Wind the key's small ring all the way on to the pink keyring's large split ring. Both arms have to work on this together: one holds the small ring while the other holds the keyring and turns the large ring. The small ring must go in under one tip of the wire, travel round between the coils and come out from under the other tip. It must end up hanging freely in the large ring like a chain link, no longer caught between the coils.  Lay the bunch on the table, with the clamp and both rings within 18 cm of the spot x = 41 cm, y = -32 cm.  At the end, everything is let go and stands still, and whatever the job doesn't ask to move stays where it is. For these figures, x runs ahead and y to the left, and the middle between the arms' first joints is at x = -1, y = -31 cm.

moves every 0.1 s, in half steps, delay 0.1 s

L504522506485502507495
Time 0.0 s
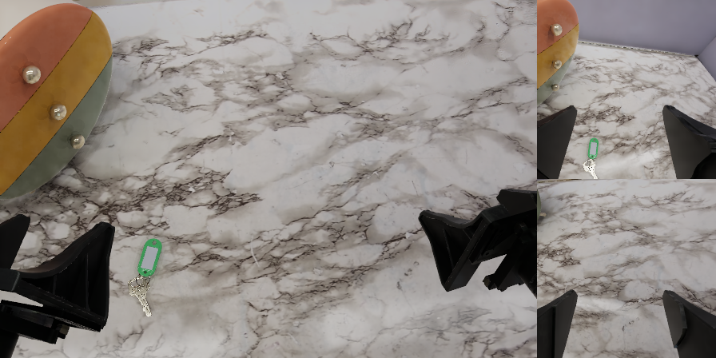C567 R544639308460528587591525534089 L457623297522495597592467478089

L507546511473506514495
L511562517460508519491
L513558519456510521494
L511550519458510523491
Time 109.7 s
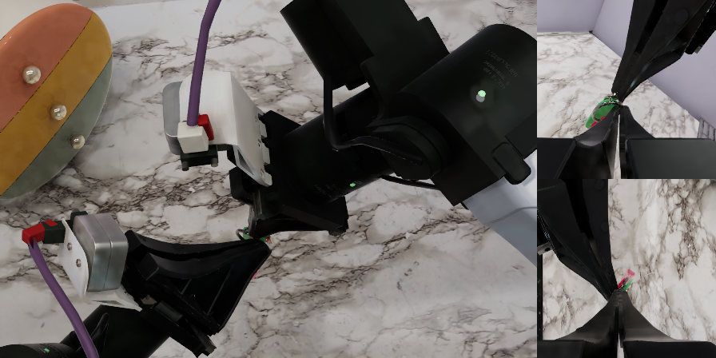C567 R492623294428568484489511599001 L498626292570479568555456429004

hold
hold
hold
hold
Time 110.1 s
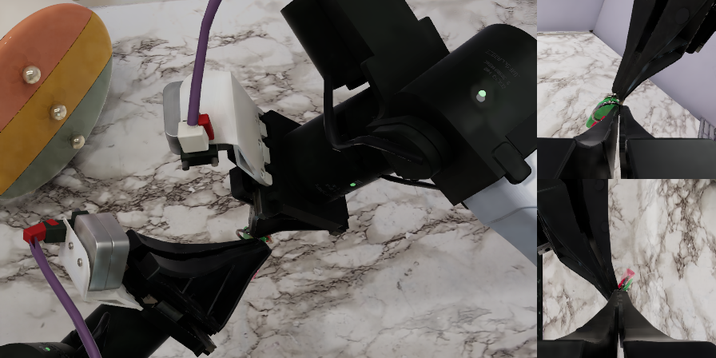C567 R492623295428568484489511599001 L498627292571480568556457429004

hold
L498496498
L498496498
L498496498
L498496498
L498496498
hold
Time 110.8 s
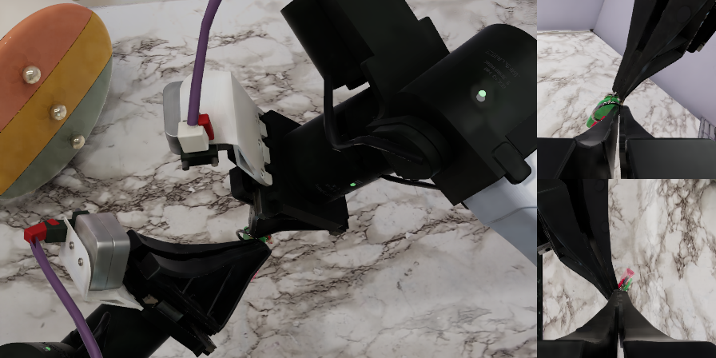C567 R492623295428568484489511599001 L498627292571480568556457429004

hold
hold
hold
L498502498507512507497
L498500496515524513497
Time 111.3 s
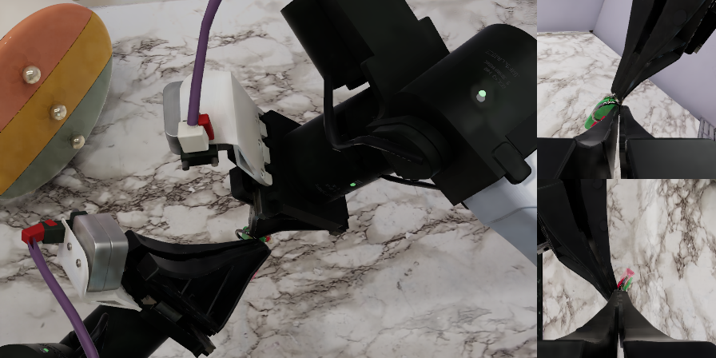C567 R492623294428568484489511599001 L498626291571480568556457429004

L500502494522534520497
L505504490528540524497
L511510487532542527497
L511514485534542529497
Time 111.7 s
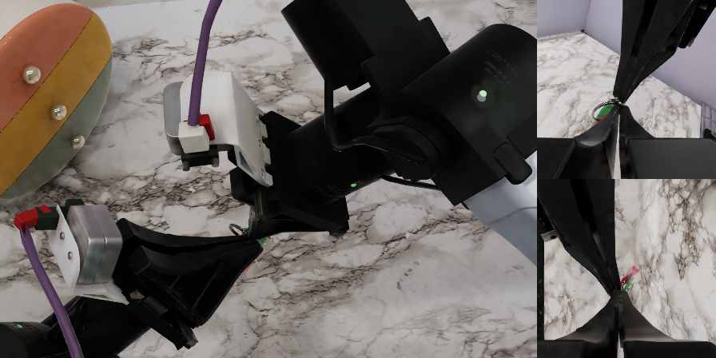C567 R492623294428568484489512599001 L497625291580479557549468419004

L509514485538538529497
L507514487540536529497
R500502504 L507516487542534529497
R500504504 L505518488542532529497
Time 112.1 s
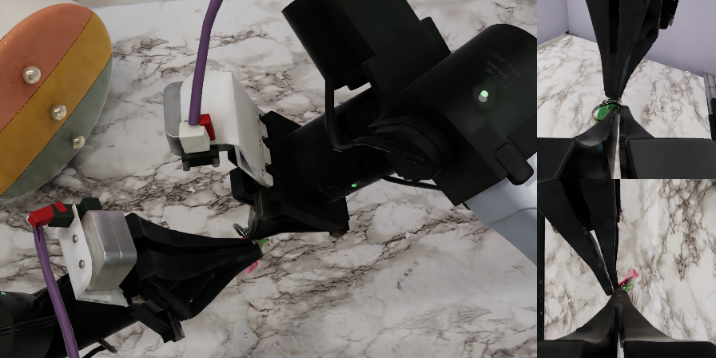C567 R492622294428567483488512599001 L497626290590482540538489408004

R500504504 L505520488544528530497
R500504504 L503522492546524530497
R500506506 L502522494546520530497
R500504504 L500522498548514530497
